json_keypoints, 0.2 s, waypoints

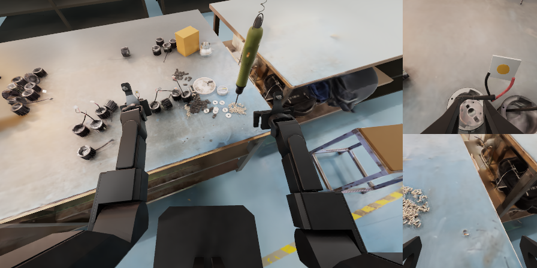R 609 -259 65, 84 -6 -54, 2 -99 14, 99. L 666 292 67, 82 25 -51, 29 -96 1, 23. Base. Camera 220 21 572, 50 0 -87, -2 -100 -1
{"right": {"points": [508.1, -251.6, 128.9, 607.9, -199.7, 56.1, 610.4, -317.7, 73.0]}, "left": {"points": [566.9, 262.5, 128.2, 672.1, 271.2, 67.2, 659.5, 312.8, 66.8]}, "base": [0.0, 0.0, 0.000]}

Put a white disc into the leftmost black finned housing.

{"left": {"points": [572.6, 264.9, 118.7, 675.7, 276.4, 55.5, 664.6, 312.7, 55.4]}, "base": [-0.4, -0.1, 0.000]}
